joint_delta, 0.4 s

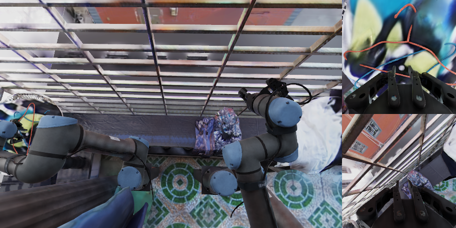R joints -72 -53 -113 -77 83 56, 366 -284 423, 46 3 -89, -57 -76 -32, 30. L joints -7 -123 -81 -67 90 -23, 214 899 120, 0 1 -100, 97 26 0, 40. Camera 76 1 1200, 26 4 -96, 4 -100 -3

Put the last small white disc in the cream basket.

R500500500500500500499 L500510514476500500499
